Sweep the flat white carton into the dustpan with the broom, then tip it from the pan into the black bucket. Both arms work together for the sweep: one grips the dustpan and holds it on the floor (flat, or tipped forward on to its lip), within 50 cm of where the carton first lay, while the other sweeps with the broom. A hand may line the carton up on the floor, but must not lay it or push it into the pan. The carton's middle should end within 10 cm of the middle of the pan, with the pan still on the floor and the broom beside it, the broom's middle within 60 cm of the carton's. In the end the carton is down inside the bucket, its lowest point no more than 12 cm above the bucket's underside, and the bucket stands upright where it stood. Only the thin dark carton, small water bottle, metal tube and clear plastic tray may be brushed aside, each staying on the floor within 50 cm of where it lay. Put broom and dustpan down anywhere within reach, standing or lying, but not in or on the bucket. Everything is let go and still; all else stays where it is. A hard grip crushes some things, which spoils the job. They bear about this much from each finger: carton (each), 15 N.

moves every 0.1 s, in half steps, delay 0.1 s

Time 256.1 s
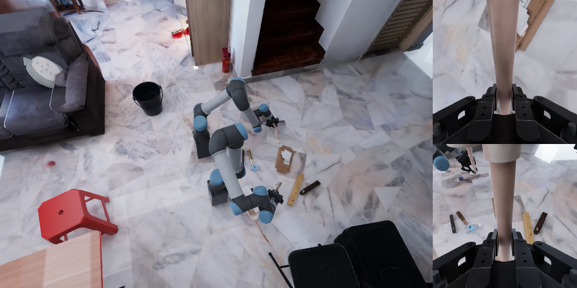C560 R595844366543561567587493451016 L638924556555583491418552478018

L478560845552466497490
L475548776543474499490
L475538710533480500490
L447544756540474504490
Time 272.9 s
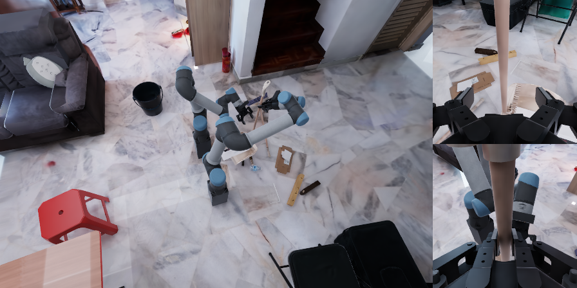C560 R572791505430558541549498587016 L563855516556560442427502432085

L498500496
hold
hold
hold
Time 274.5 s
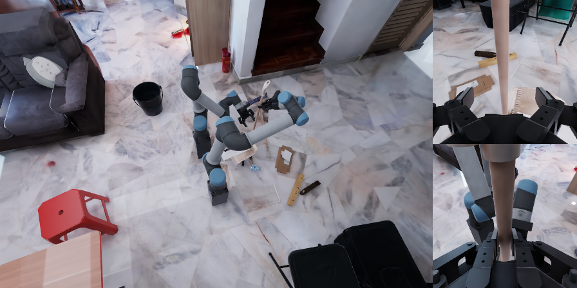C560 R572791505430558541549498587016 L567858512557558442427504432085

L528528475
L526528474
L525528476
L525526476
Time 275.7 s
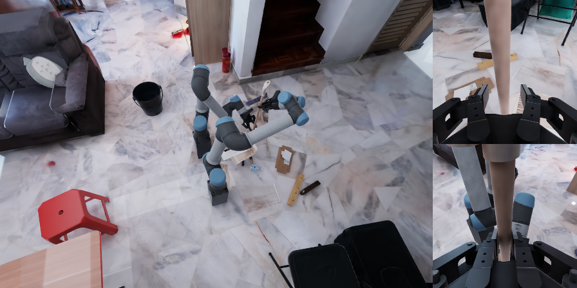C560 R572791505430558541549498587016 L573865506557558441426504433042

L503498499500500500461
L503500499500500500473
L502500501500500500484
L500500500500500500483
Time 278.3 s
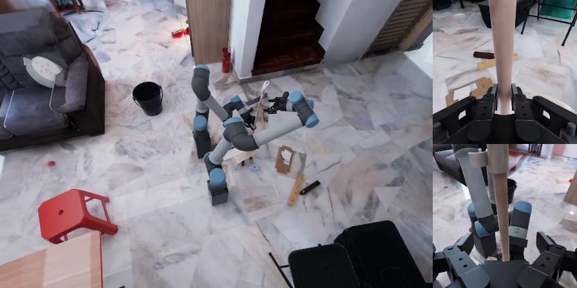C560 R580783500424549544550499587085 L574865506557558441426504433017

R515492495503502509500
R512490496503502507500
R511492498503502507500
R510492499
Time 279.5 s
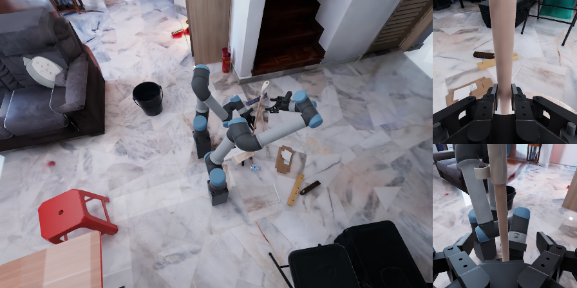C560 R581779499423544546551500586085 L574865506557558441426504433017

R504498500
R506498502
R506498502
R506498502
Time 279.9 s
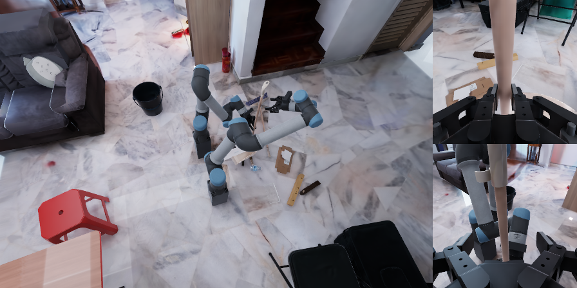C560 R581778499423544546551500586085 L574865506557558441426504433017

R504498500
R504498500
R504500500
R504502500
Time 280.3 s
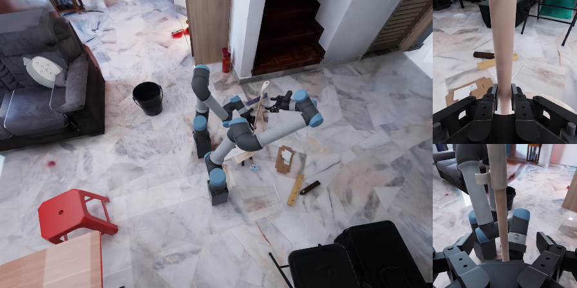C560 R581778499423544546551500586085 L574865506557558441426504433017

R504502500
R504504500
R504504500
R504504500
R504502500
hold
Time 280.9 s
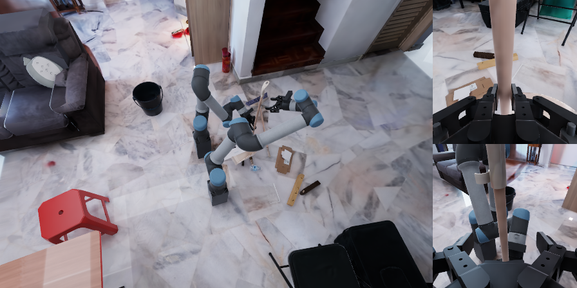C560 R582778499423544546551500586085 L574865506557558441426504433017

hold
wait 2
L501500510501494503490
L503502543501482506490
L503502592502462511490
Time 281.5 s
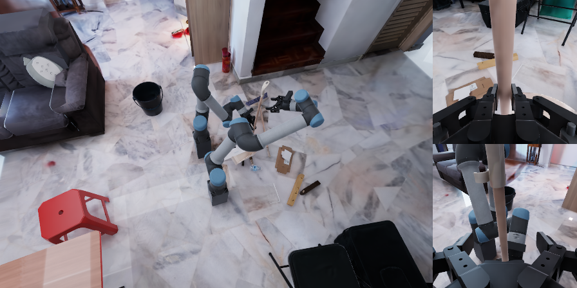C560 R582778499423544546551500586085 L574865506557558442427504432017

L498504655503438518490
L483506722501410524490
L455506785499384531490
L456506738499402523490
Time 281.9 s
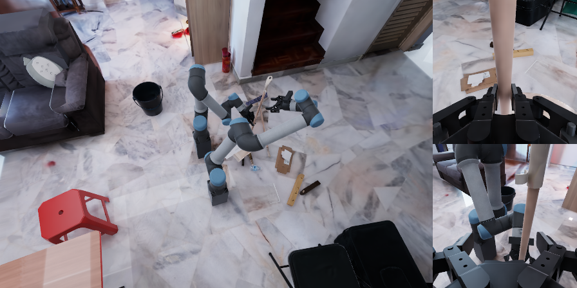C560 R582778499423544546551500586085 L574865522565562456443500418017

L419504774498386525490
L430502702498416518490
L384500747497392519490
L403500687497416515490
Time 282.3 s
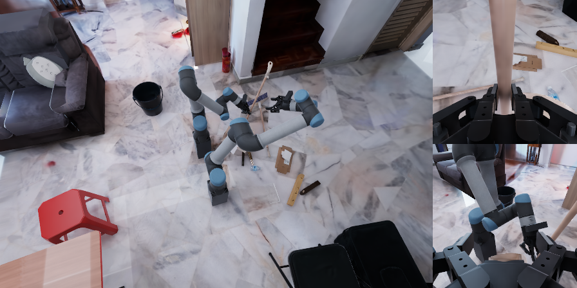C560 R582778499423544546551500586085 L567866552571569486484496401017

L346498736497388515490
L373498680498412511490
L305492722498384511490
L341494669499410509490
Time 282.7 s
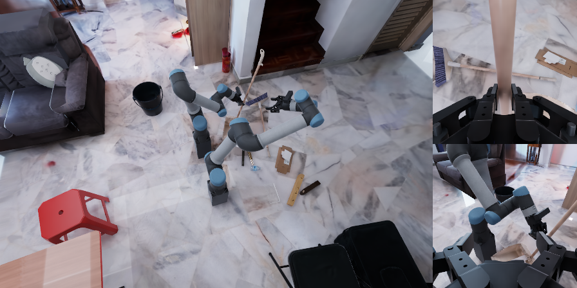C560 R582778499423544546551500586085 L553865578567574513524495403017

L270488699499382509490
L315490647501408506490
L240482664504382505490
L293486619502408504490
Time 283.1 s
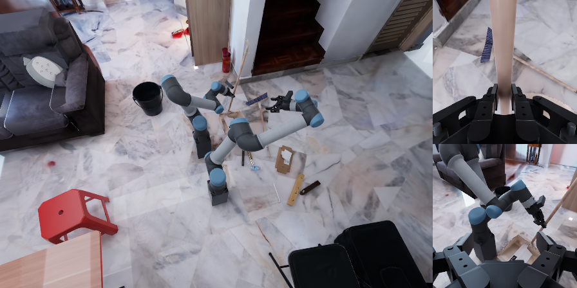C560 R582778499423544546551500586085 L530864600552576539563497422017

L223476624506384502490
L282482588506410502490
L217472582511388502490
L280478554509414501490
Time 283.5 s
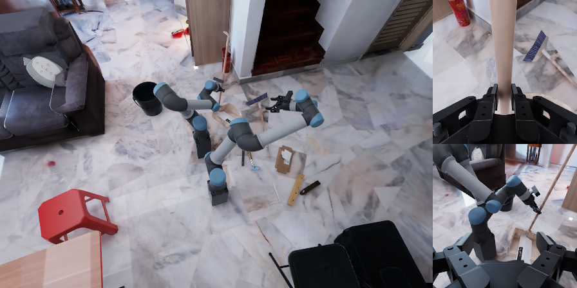C560 R582778499423544546551500586085 L502862615530575559589499455017

L222470540514394500490
L286476522512420500490
L242468505516404501490
L217462482521396501490
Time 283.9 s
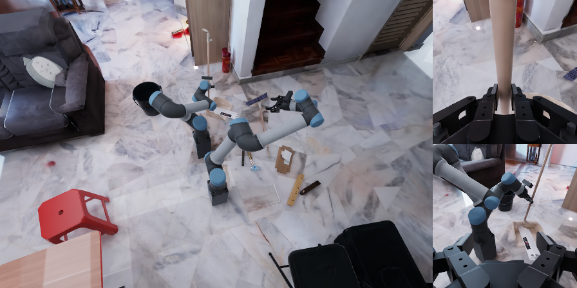C560 R582778499423544546551500586085 L473858621505572569600500493017

L269468478516416501490
L262464459521412501490
L280464447521418501490
L302466442519426503490
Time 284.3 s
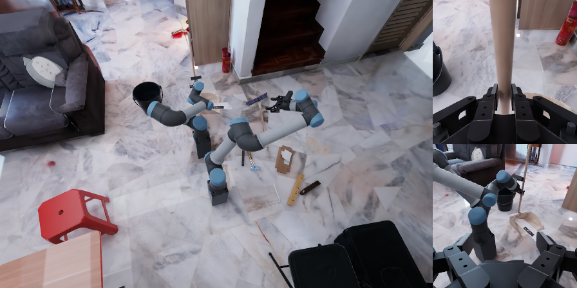C560 R582778499423544546551500586085 L443854619478567571595499530017

L341472448517440504490
L393482460511460502490
L435490475506476502490
L466494486504486500490
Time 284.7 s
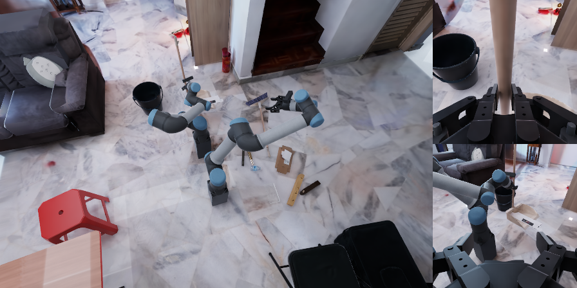C560 R582778499423544546551500586085 L424851613459562567584497554017

L483498494502494501490
L491500496
L495500497
L497500498
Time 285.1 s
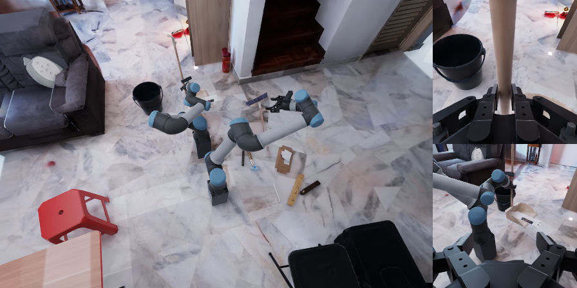C560 R582778499423544546551500586085 L421850612457561567582497557017

hold
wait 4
L496496502
L487482509500496500490
L473462520497492501490
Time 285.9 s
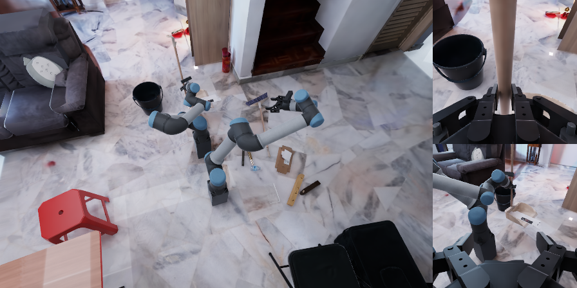C560 R582778499423544546551500586085 L420850611456561566582497557017

L453436536496488502490
L428412553496482502490
L398392570495478504490
L363378583494474506490
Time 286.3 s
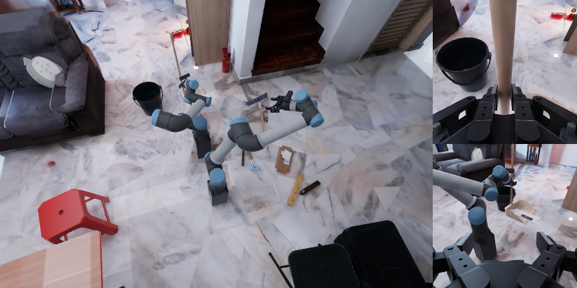C560 R582778499423544546551500586085 L415844615452561563579499561017

L322372595494470506490
L279374600493468507490
L316404579494476506490
L279412574494474506490
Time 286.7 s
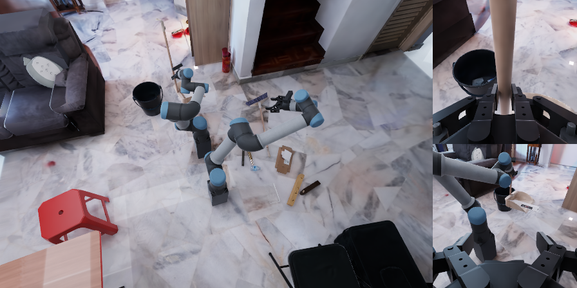C560 R582778499423544546551500586085 L396829625444562555571503570017

L240422561495472508490
L285442545496478507490
L238446531495476508490
L301464517496482507490
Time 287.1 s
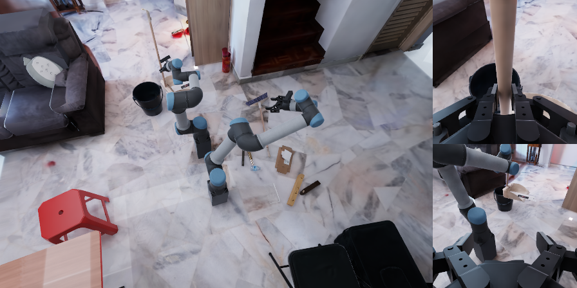C560 R582778499423544546551500586085 L369820633436561547563507577017

L250468501496480509490
L204476476495476511490
L253482474496482509490
L213492447495478511490
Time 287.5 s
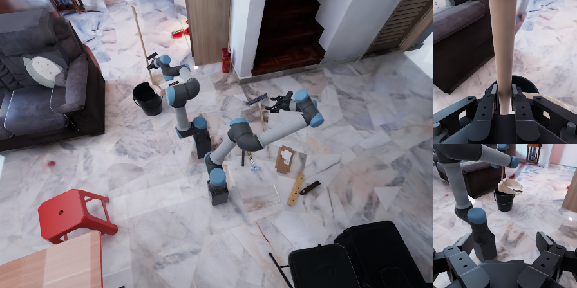C560 R582778499423544546551500586085 L340816633430560539556510582017

L287496454496486507490
L257504427495482508490
L239510399494482510490
L289510414495486508490
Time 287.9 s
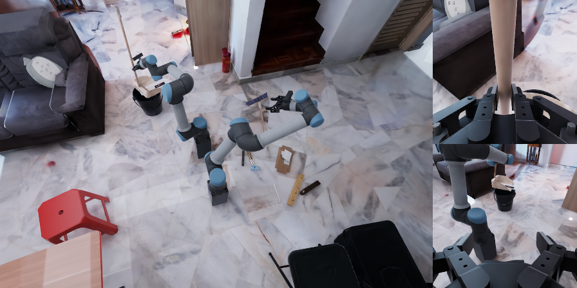C560 R582778499423544546551500586085 L311816627426558532549514586017

L280516394495484508490
L296520388495486508490
L315520388495486508490
L352518405496490507490
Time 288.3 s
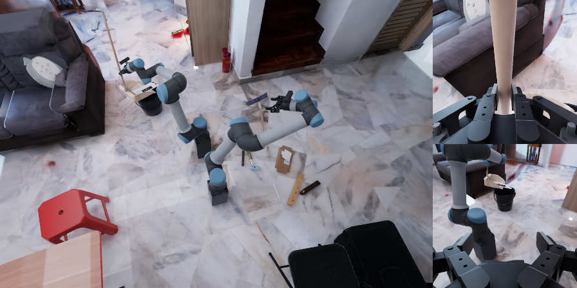C560 R582778499423544546551500586085 L284818615422557526542518589017

L400512433497494505490
L439506461
L467502481
L483498494
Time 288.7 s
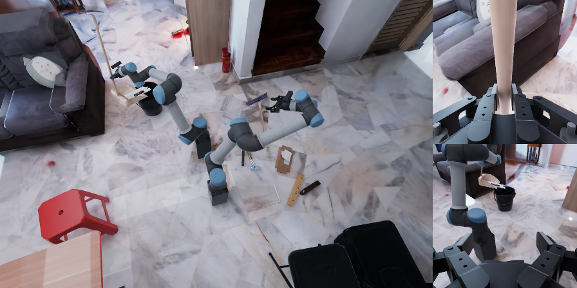C560 R582778499423544546551500586085 L270820605420555522538521590017

L491498499
L494498501
L496498502
hold
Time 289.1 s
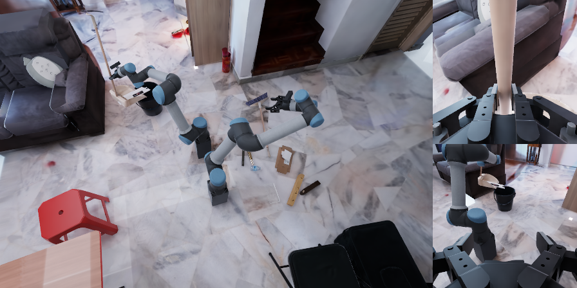C560 R582778499423544546551500586085 L269820604419555522538521590017

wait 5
L505500503
L507502507499498502490
L514504516495498504490
L519506522492500505490
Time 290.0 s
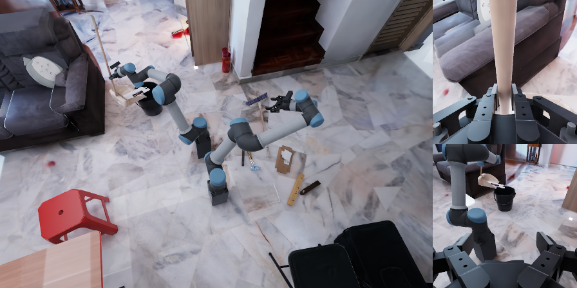C560 R582778499423544546551500586085 L269820605419555522538521590017

L524508530490500508490
L527508532490500508490
L529508536487500509490
L529508536487500509490
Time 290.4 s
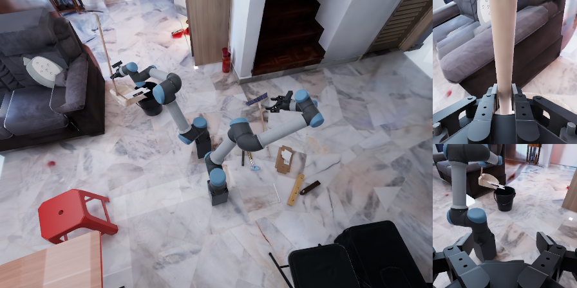C560 R582778499423544546551500586085 L271821608418553520537525589017

L531508537486500510490
L531510537486500510490
L531510537486500510490
L531512537487500509490
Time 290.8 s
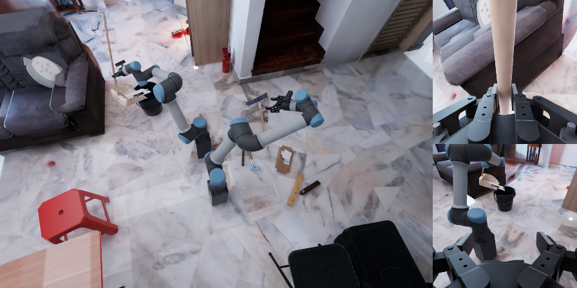C560 R582778499423544546551500586085 L274821612416551517536531588017

L530512538487500509490
L530512538487500509490
L530510538487500509490
L530508538487500509490
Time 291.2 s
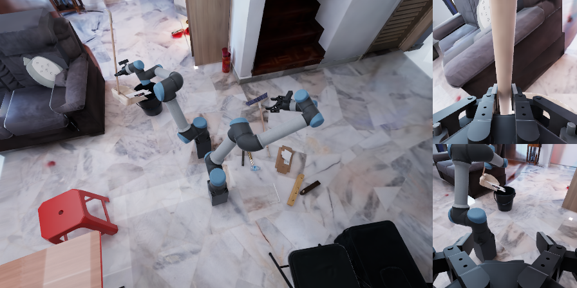C560 R582778499423544546551500586085 L277822616414548514535537586017

L530504538487500509490
L530502538487500509490
L530500538487500509490
L530500538487500509490
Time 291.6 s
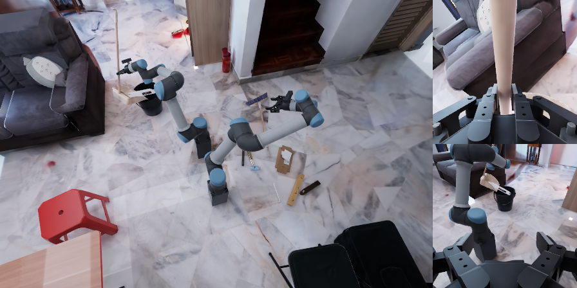C560 R582778499423544546551500586085 L280822620412546512533542584017

L530500538487500509490
L533500538487500509490
L533500538487500509490
L533500538487500509490
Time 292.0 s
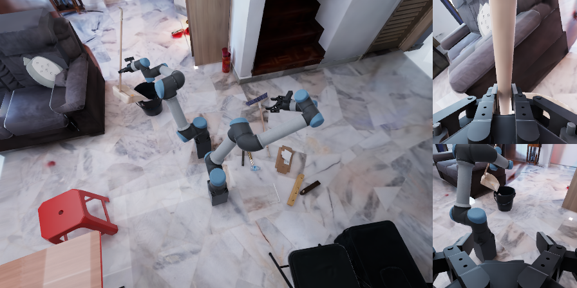C560 R582778499423544546551500586085 L284821625410543510531547582017

L530500538486500507490
L530500538486502507490
L530498538486502507490
L530496538487500509490
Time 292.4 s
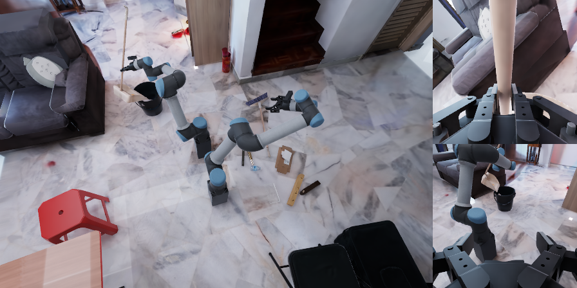C560 R582778499423544546551500586085 L287821629409540508530552580017

L530496538487500509490
L530494538487500509490
L532496539487500509490
L531496541487500509490
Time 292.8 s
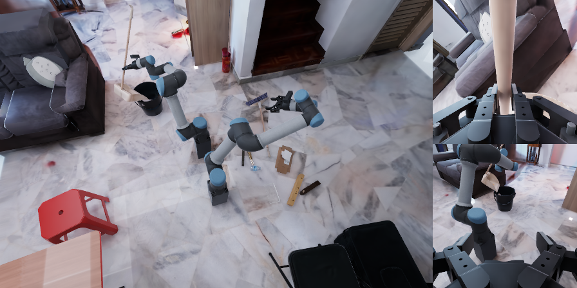C560 R582778499423544546551500586085 L290820633408538506528557577017

L531498541489500510490
L531500541489500510490
L530500538489500510490
L530502538487500509490
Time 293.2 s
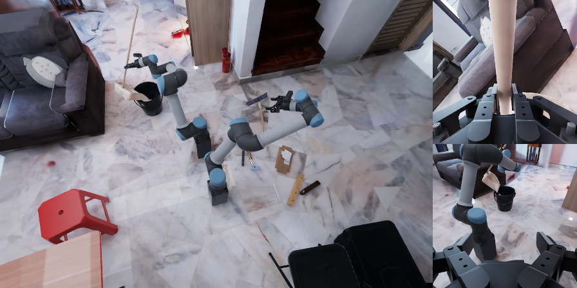C560 R582778499423544546551500586085 L294820638406534504526562574017

L530502538487500509490
L530502538487500509490
L531502541487500509490
L531502541487500509490
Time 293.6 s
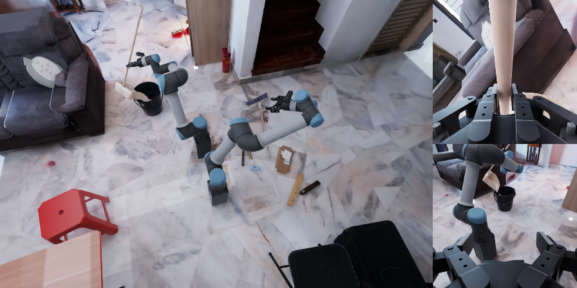C560 R582778499423544546551500586085 L297820642405531503524566571017

L531502541489500510490
L532502539489500510490
L530502538489500510490
L530502538487500509490
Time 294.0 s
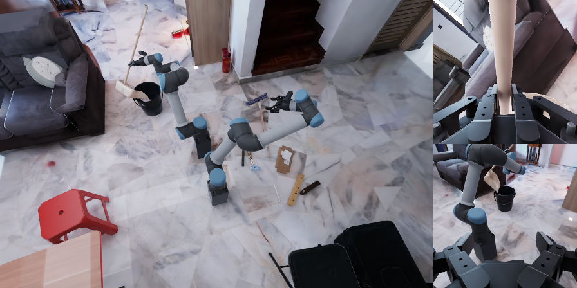C560 R582778499423544546551500586085 L300820646404528501521570568017

L528502537487500509490
L526502533488500507490
L520498525491500506490
L515494517495500504490
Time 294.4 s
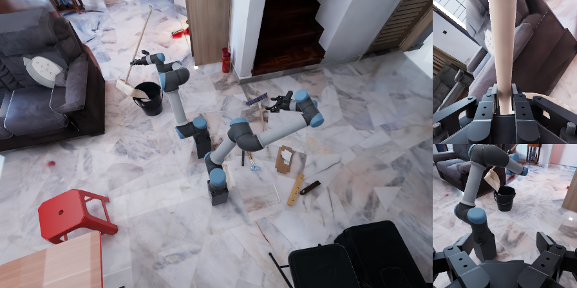C560 R582778499423544546551500586085 L303821650403524500519574565017

L508484510
L504474505
L502466501
L501460498500500500490
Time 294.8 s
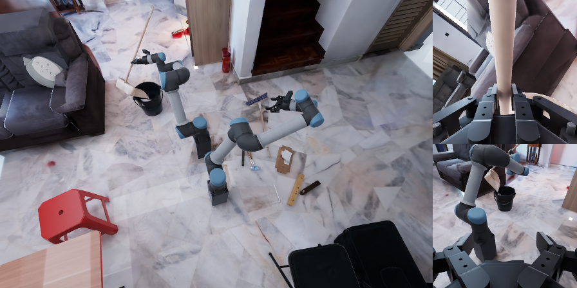C560 R582778499423544546551500586085 L304819652403523500518575564017

L499454497
L499450494501500498490
L499450494
L497448493504500498490
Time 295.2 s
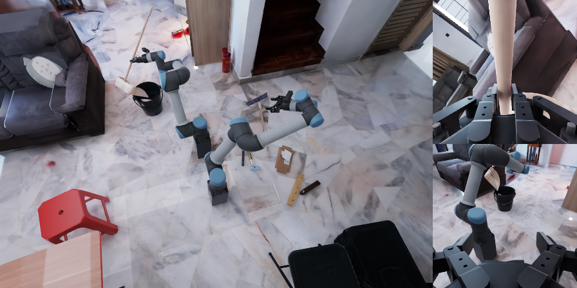C560 R582778499423544546551500586085 L304815652403524500518575563017

L495448492
L495448492
L497448491
L497448491
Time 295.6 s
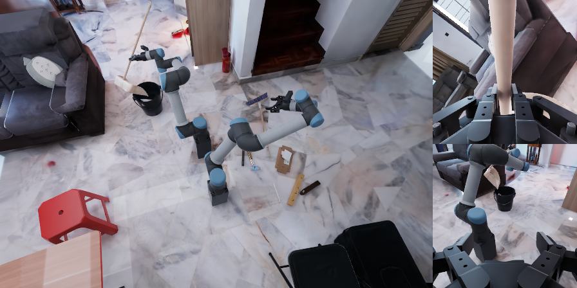C560 R582778499423544546551500586085 L304810651403524500519574564017

L497448491
L497448493503500499490
L497448493
L499448494
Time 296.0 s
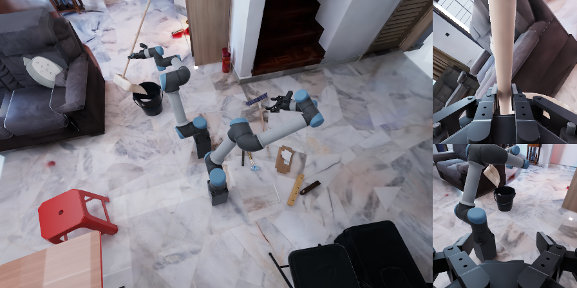C560 R582778499423544546551500586085 L303804651403525500519574565017

L499454494
L500460496
L500470496
L499480497
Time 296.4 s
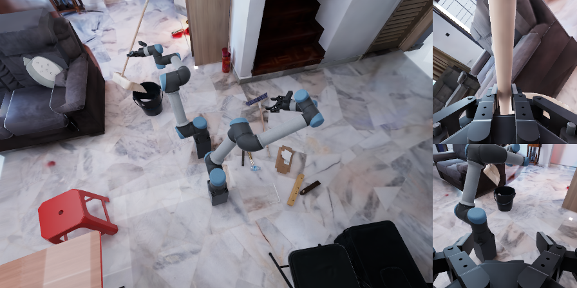C560 R582778499423544546551500586085 L303799650403525500519574565017

L499486497
L499490497
L500492496
L500494496
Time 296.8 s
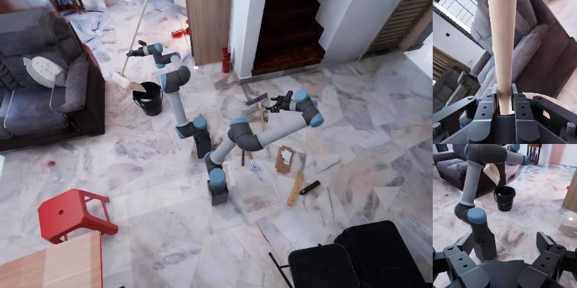C560 R582778499423544546551500586085 L303798650403525500519574565017

L500494496
L501496498
hold
hold
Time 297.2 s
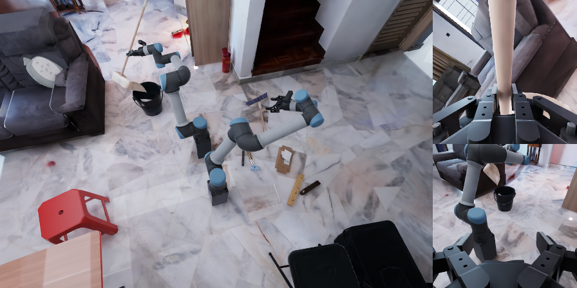C560 R582778499423544546551500586085 L303797650403525500519573565017

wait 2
L514516526501504498490
L558556594509516494490
L633620693520530487490
L627616684518530488490
L608598650514524490490
